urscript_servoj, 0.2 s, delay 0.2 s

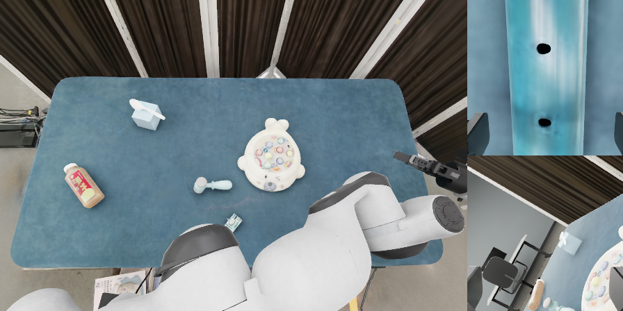R joints -41 37 -7 -103 69 68 -130, 509 -444 235, 30 95 -1, 48 -16 -87, 85. L joints -58 53 -6 -74 6 126 -41, 334 -414 51, -1 0 -100, -94 -33 1, 83. Camera 219 -11 852, 35 2 -93, 12 -99 2
servoj([-0.7220, 0.6416, -0.1239, -1.7908, 1.2007, 1.1940, -2.2629]) # right
rq_move(0) # right
servoj([-1.0208, 0.9190, -0.1126, -1.2989, 0.1039, 2.2068, -0.7079]) # left
rq_move(6) # left

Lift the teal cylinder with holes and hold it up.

rq_move(1) # right
servoj([-1.0292, 0.9686, -0.1029, -1.2814, 0.1088, 2.2430, -0.7184]) # left
rq_move(126) # left
